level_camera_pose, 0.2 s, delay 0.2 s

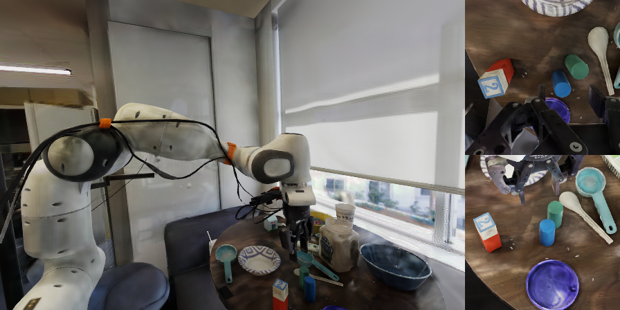R 176 342 517, 3 100 -1, 79 -2 62, 54. Camera 471, 0 9 100, 100 5 0
R544586379503600499579498562054

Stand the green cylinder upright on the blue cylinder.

R549591384500600500584500555053
